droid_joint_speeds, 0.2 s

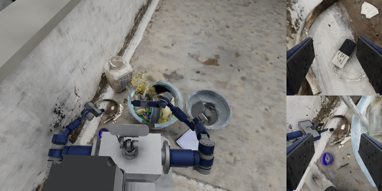R joints -45 80 44 -107 40 81 53, 445 6 451, 43 57 -70, 29 -82 -49, 54. L joints -102 -69 129 -68 -14 31 7, 574 379 96, 57 -16 -80, -58 -77 -26, 51. Camera -182 -49 1554, 53 0 -85, 3 -100 2

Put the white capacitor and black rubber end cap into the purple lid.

[0.00, 0.00, 0.00, 0.00, 0.00, 0.00, 0.00, 0.36, 0.01, -0.01, 0.00, 0.02, 0.00, -0.01, 0.00, 0.40]
